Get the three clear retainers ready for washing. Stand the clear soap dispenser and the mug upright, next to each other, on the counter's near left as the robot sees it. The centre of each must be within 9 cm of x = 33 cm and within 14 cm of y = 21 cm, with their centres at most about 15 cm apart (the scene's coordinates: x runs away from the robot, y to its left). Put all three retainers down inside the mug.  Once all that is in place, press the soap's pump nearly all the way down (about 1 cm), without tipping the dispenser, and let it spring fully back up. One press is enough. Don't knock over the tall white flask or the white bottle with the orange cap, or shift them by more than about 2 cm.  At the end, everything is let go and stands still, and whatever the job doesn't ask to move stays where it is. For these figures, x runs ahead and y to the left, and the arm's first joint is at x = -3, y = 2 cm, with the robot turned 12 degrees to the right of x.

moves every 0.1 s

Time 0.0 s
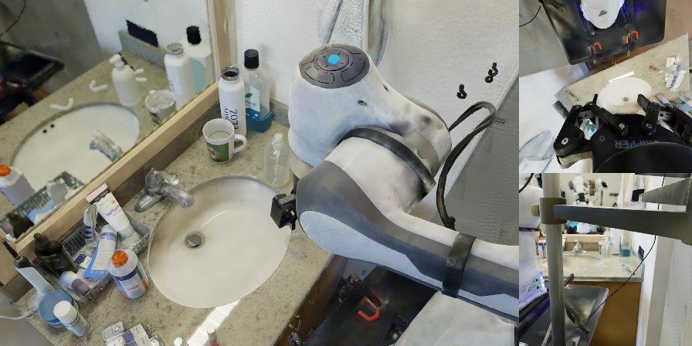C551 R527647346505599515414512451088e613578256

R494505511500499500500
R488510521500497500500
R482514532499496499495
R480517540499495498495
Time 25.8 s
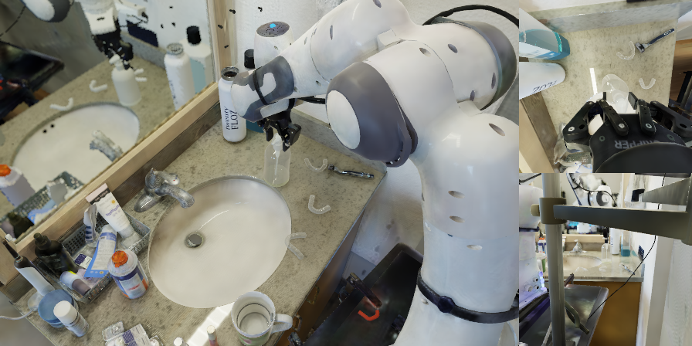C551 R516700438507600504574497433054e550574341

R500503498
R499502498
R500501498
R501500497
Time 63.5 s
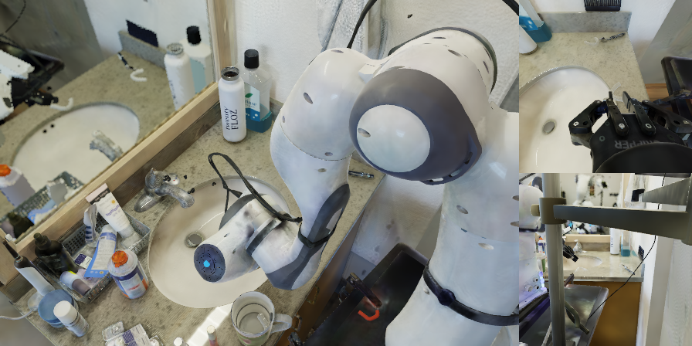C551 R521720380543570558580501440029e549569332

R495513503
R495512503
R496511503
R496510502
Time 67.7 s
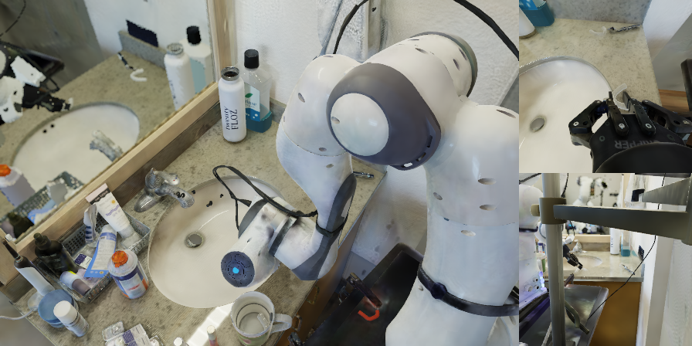C551 R525732386535571561587499451029e547575341

R497506505500500500471
R497506505500500500471
R497506505500500500474
R497506505500500500483
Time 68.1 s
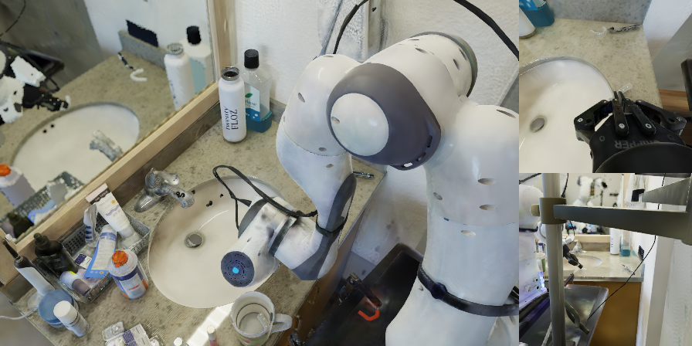C551 R525732386535571561587500451007e547576341

R497506505500500500492
R497507504500500500493
R499507503500500500493
R500506502500500500493
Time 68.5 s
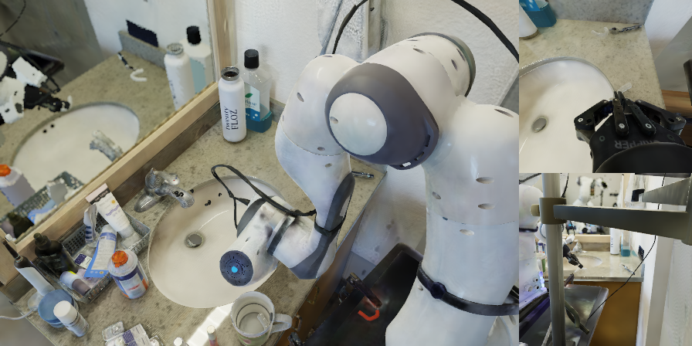C551 R524732387534571562588500452007e547576342

R501506500
R501506499
R502506498
R502506498
R502506498
R502506498
R502506498
R502506498
R502506498
R502506498
R502506498
R502506498
R502494498
R502483497
R499470494
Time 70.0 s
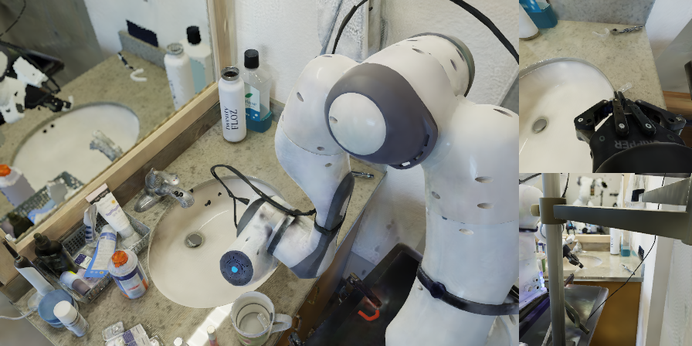C551 R524731388534570563588500452007e547575341

R496458489
R495452481495500501494
R495452474491500502494
R498456469485500505494
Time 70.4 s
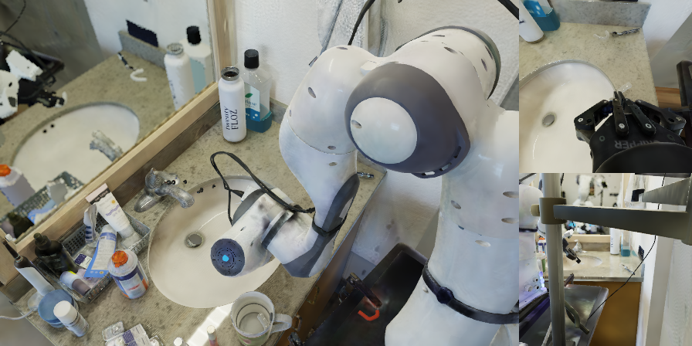C551 R520723384534574558587499450007e551569333

R500460468481500507494
R500462466478500508494
R500463465477500509494
R498464463477499510494
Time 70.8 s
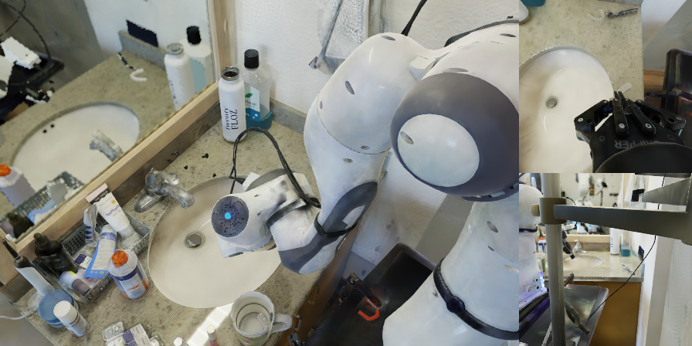C551 R518716374529589537585494448007e559562321

R497465463477499511494
R496465463478499511494
R496466463478498511494
R494467462479498512494
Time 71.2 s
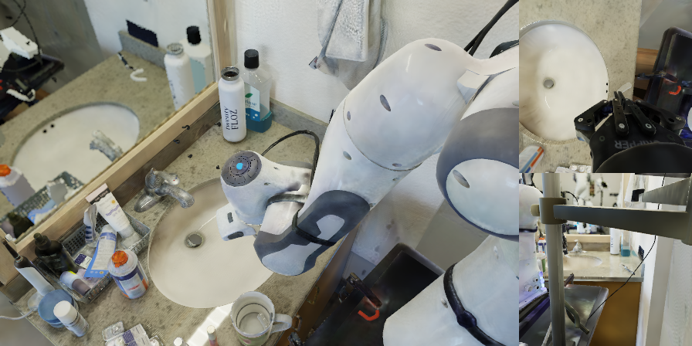C551 R515708364520597511585489448007e564558309

R494467462479498512494
R494469461478498512494
R493470461477498512494
R490472461476498512494
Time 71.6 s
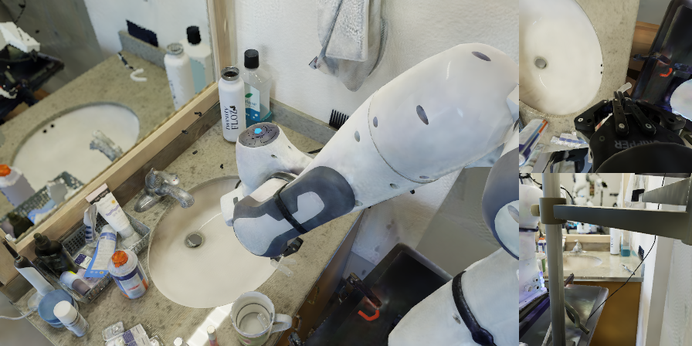C551 R514702354510599488585485450007e569557301

R486474461476499513494
R480476460481499511494
R477479459487498509494
R481483467492498507494
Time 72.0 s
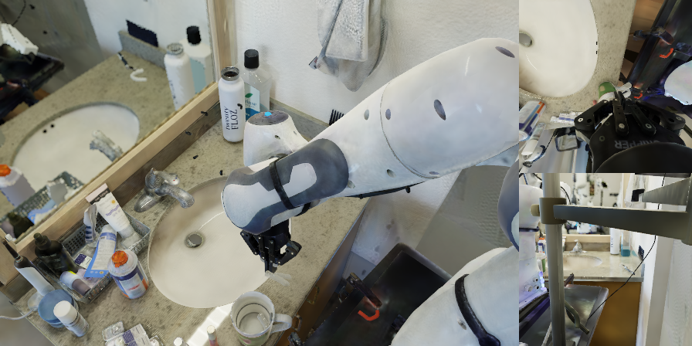C551 R510697344503595470586482452007e572557300

R481486468496498505494
R482488471498498505494
R483489472499499504494
R486490474499499504494
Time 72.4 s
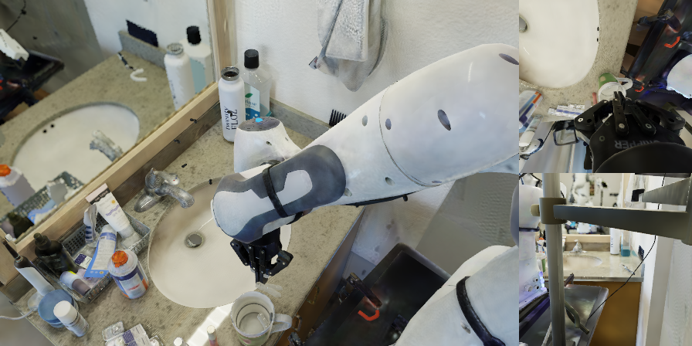C551 R505696337502595468587482454007e572557298

R488491477500500503494
R490492479
R492493481
R492493482
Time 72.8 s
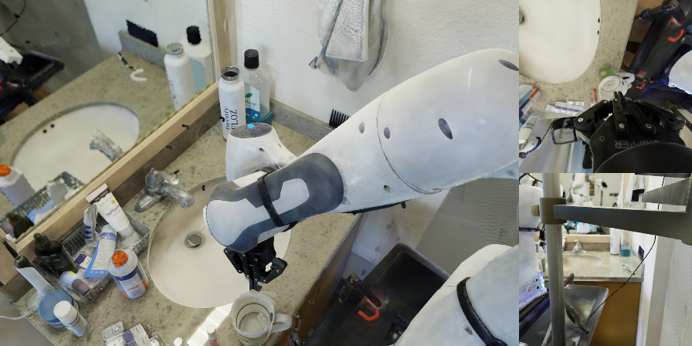C551 R503696333502594467588482455007e572557298

R493493483500501503494
R493493484500501503494
R493493484500501503494
R494494487501502503494
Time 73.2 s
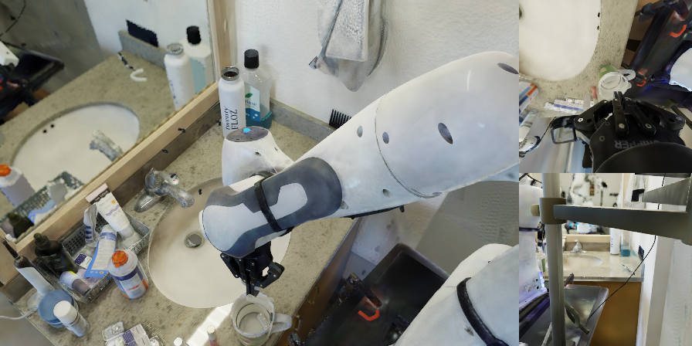C551 R501696331502594467588482455007e572557297

R495494489501502503494
R497494491501502503494
R497494492501501503494
R497494492501501503494
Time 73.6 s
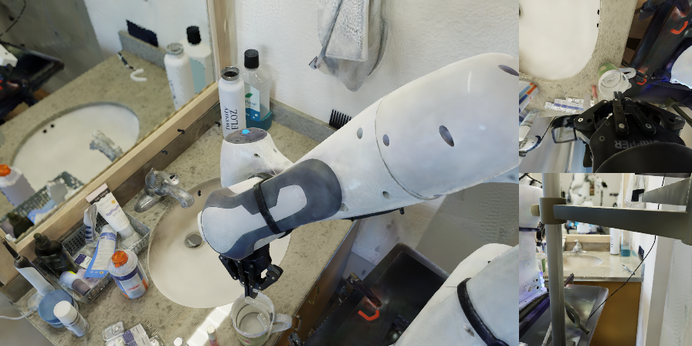C551 R500695330502594466587482454007e572557297

R498494494501501503494
R500496496
R501498499
hold
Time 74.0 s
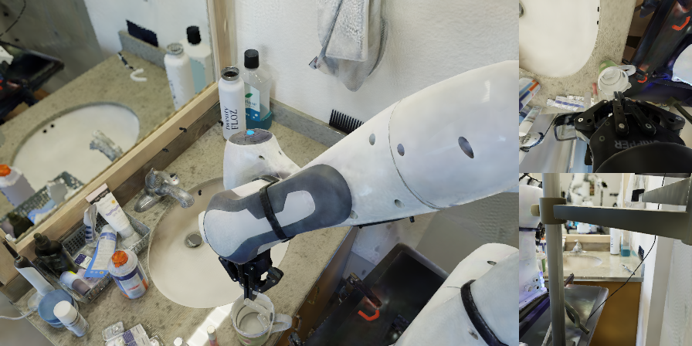C551 R500694328499595467587485453007e575557294

hold
hold
R499501500
hold
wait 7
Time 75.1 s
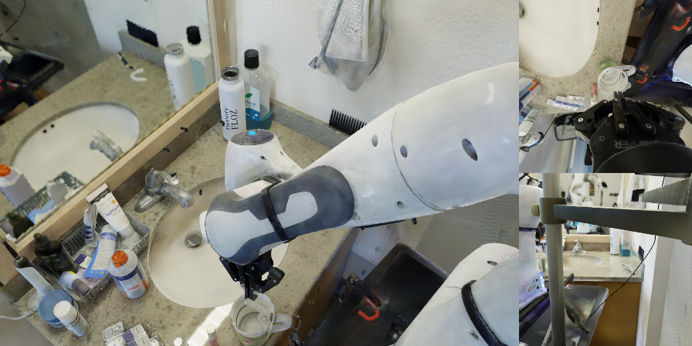C551 R501694328499595468587485453007e575557294

hold
hold
R498500501
R498500501
R498500501
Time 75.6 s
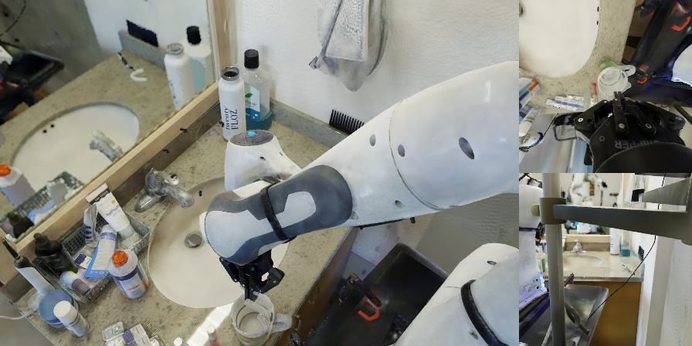C551 R500694328499594467587485454007e575557294

R498500501
hold
hold
hold
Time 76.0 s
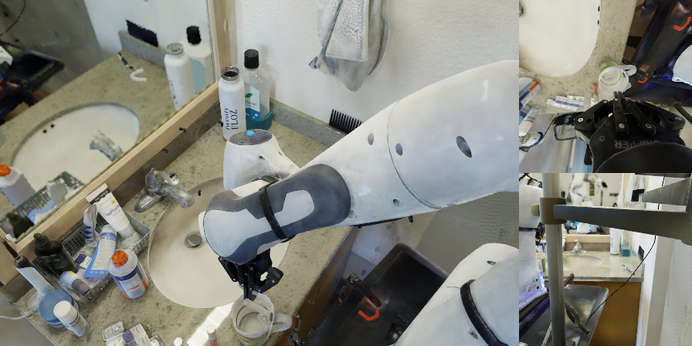C551 R500694328499594467587485454007e574557295

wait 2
R496509502503500505494
R492519504505500510494
R494527503506500511494
R499531501505499509494
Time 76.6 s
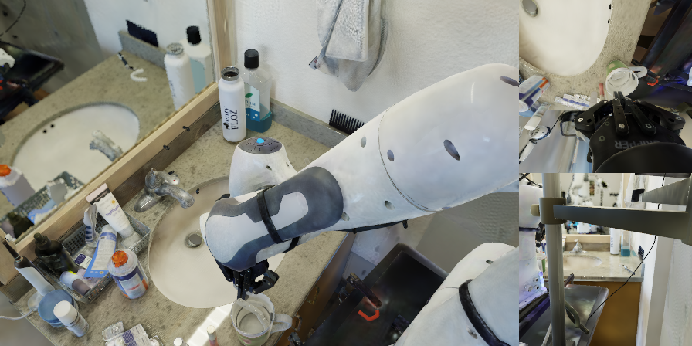C551 R496699330490595471588495453006e573557296

R503524500504499505494
R504521500502499503495
R503518500
R503516499
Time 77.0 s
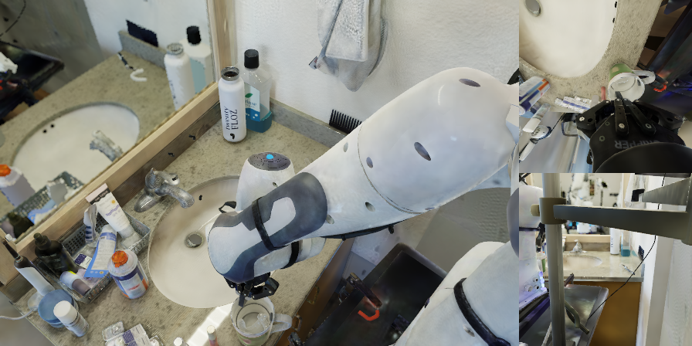C551 R496705330486595473588500453000e569557300

R500500500
R500500500
R499497501
R500497500
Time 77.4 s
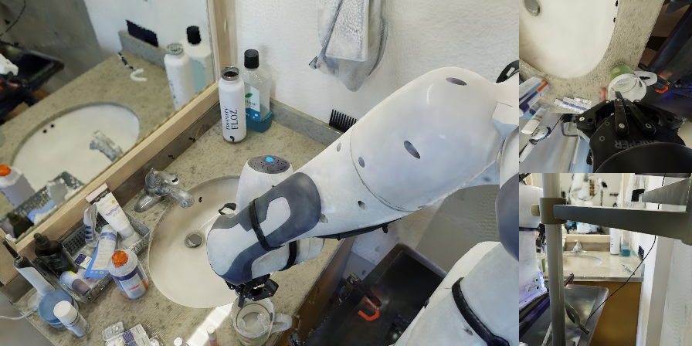C551 R496706330486595473588500453000e567557301

R501498500
R501498500
R502498499501507498514
R502497498503515497500
R503497496504522495505
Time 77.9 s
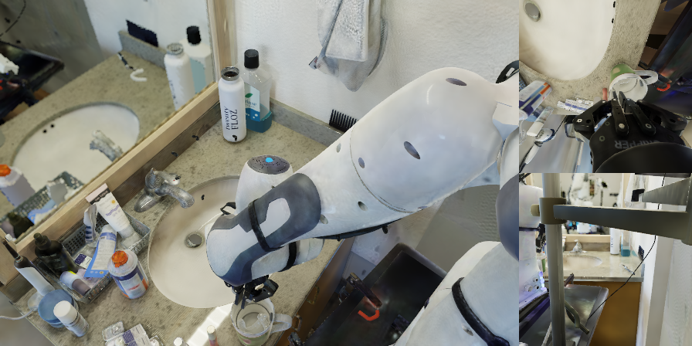C551 R495706331486596475585499447013e568557301

R505497493505525494500
R507496491506526494500
R509494492507527494500
R510493493507527494508
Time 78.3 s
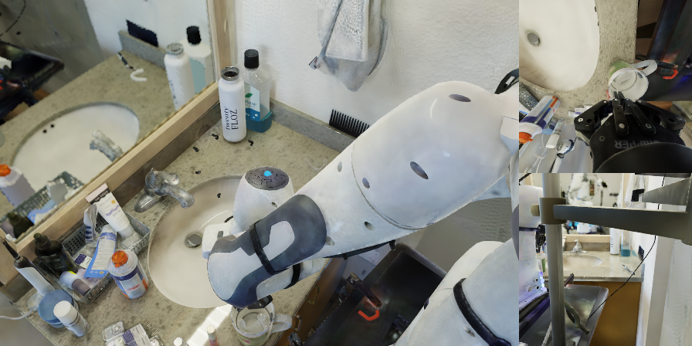C551 R494706328486597482568497427008e568557298

R511493494507527493508
R512493496508527493510
R512494498508527493500
R513495501508526493506
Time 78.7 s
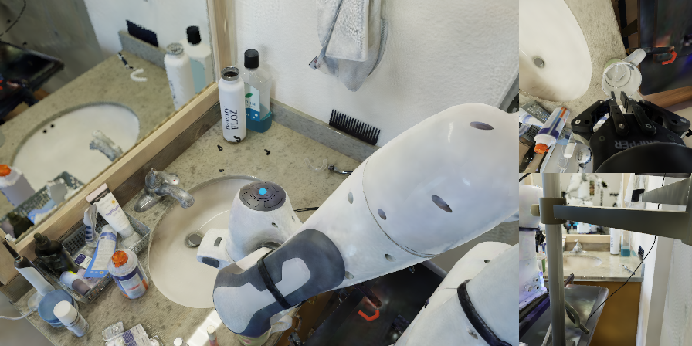C551 R494705325488599490547497412020e571557293

R513495502507524494500
R512496505506517495500
R512497506505510497500
R511497507504506497500
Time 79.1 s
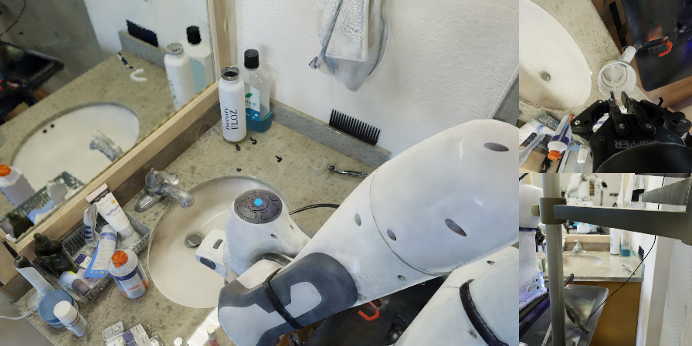C551 R495705325490599494533498406023e572557290

R511498506504504498500
R510498506504503498500
R510498505504502498500
R509498505503501498500
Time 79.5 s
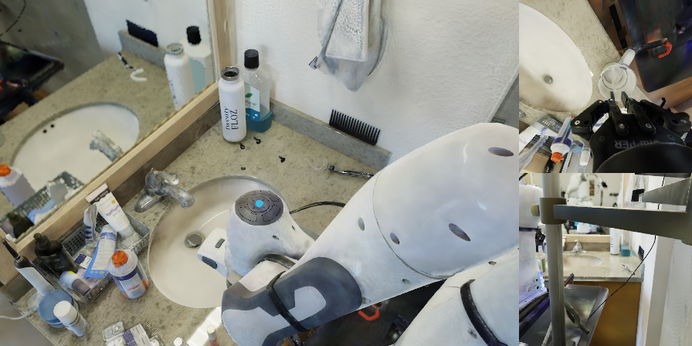C551 R496705326491600496531499405023e572557288

R506498503
R503498501
hold
hold
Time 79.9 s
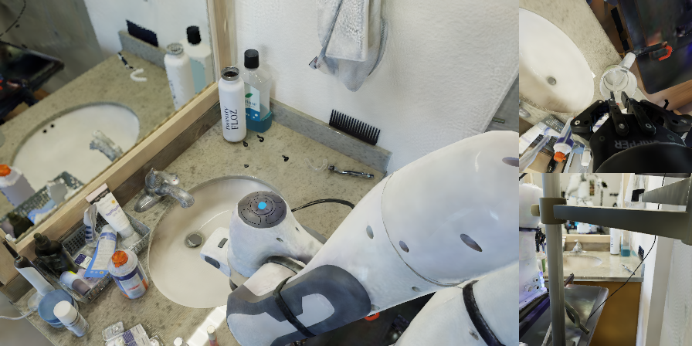C551 R497704327491600498530501405023e574557287

hold
hold
hold
hold
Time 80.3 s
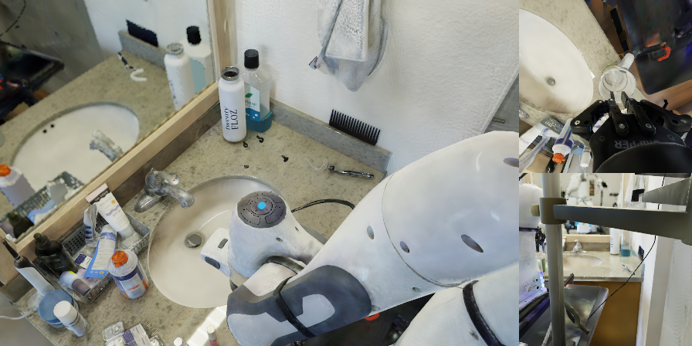C551 R498704326492600498530500405023e573557287

hold
R498500500
R498500500
R498500500
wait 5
R499508500
R498514499
R498519500
R497521500
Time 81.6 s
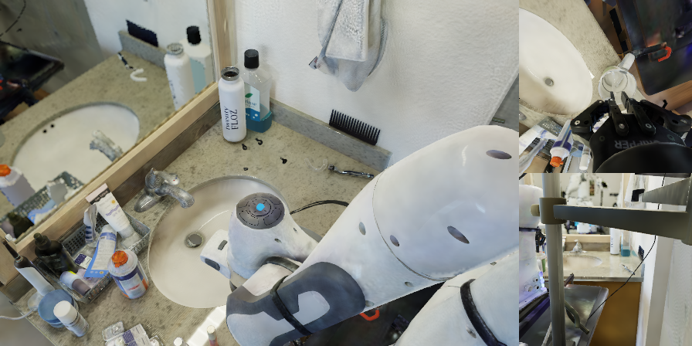C551 R498706326493600497531499405023e571557289

R496517500
R496516499
R495514500
R496514500
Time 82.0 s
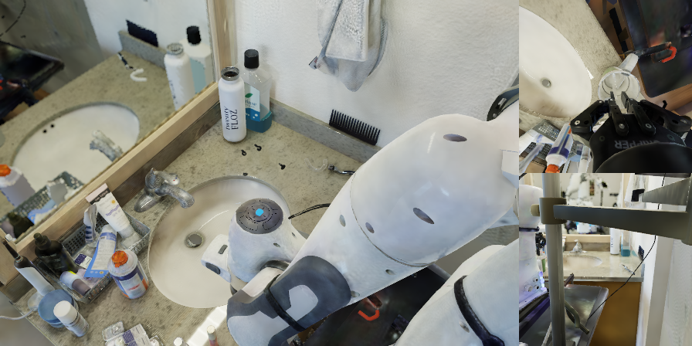C551 R498710326493600497531499405023e567557294

R496511499
R496510499
R496510499
R496511499
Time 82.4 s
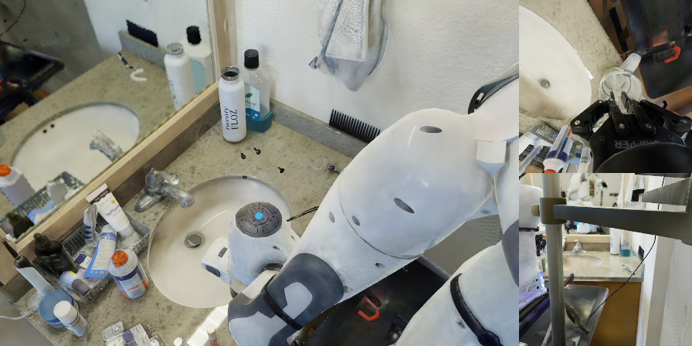C551 R498713326493600496531499405023e564558297

R497510499
R497508499
R497505499
R496503499
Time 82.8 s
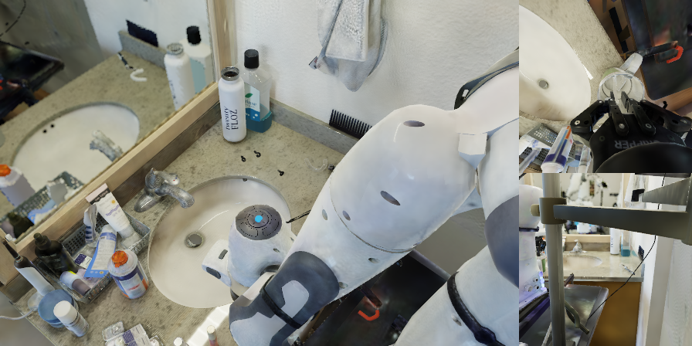C551 R498715326493600496531498405023e562558299

R496502500
R497502500
R498502499
hold
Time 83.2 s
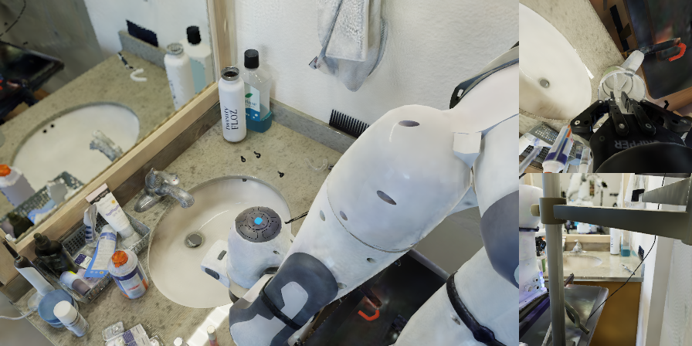C551 R497715326492600497531500405023e561558300

hold
hold
R502500501
R502500501
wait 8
R500501500500500500495
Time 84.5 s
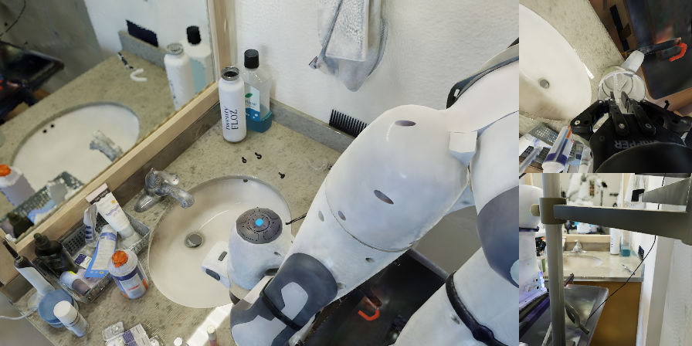C551 R497715326492600497531500405022e561558301

R500503500500500500495
R500504499500500500495
R499504498
R499504498
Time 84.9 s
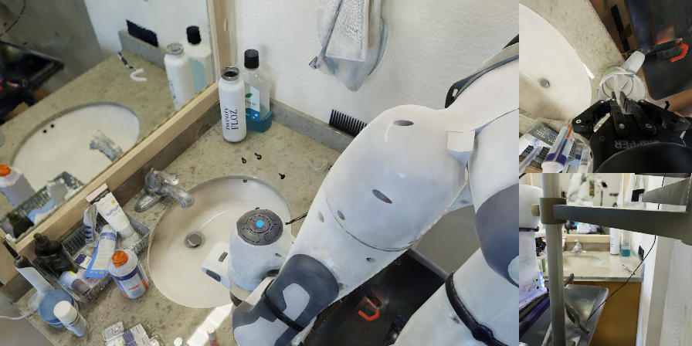C551 R497716326492600498531500405017e561558301

R498503498
R498503499500501500484
R498502499500501500484
R499502499499501500486
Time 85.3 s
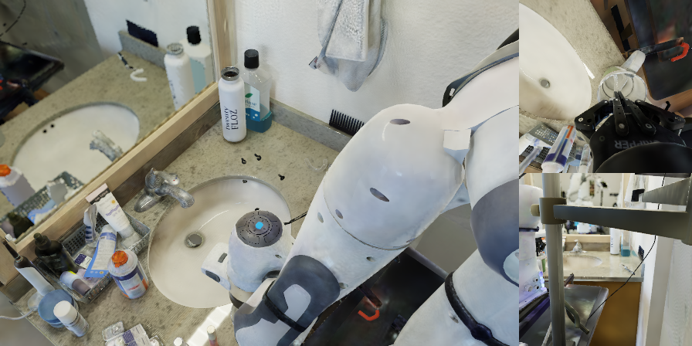C551 R497716326492600498531501405003e560558302

R499502498499500500495
hold
hold
hold
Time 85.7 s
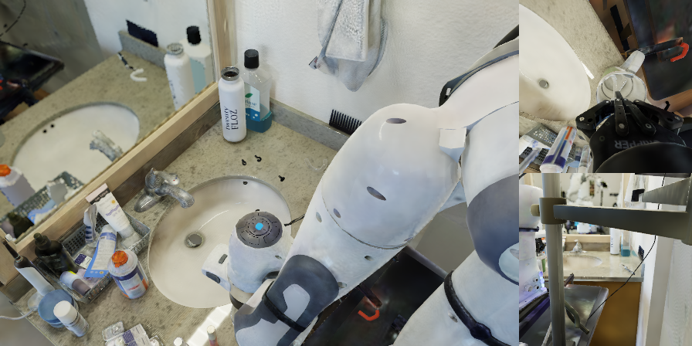C551 R497717326492600498531500405000e560558302

hold
hold
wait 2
R499491501
R500484501
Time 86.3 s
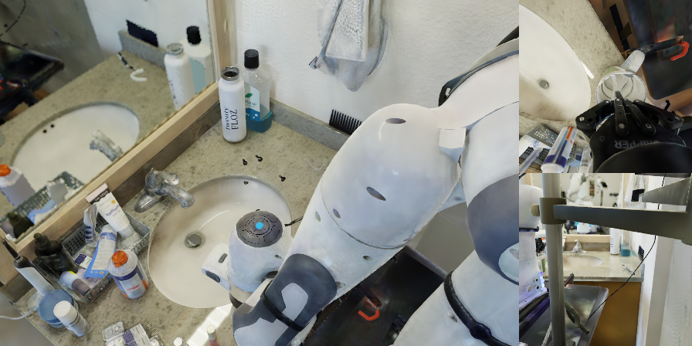C551 R497716326492600497530500404000e560558301

R501477501
R503471499
R504467499
R505465499
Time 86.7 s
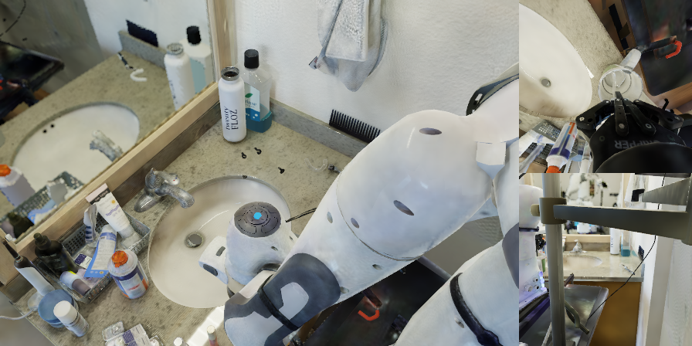C551 R496711326492600496529499404000e565557295

R507465500
R507466500
R507475500
R507483499
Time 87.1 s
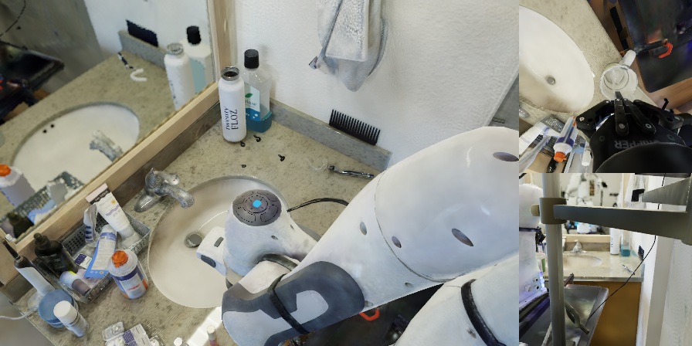C551 R496703327491600498530500405000e572557287

R507490498
R508494497
R508496497
R508496497
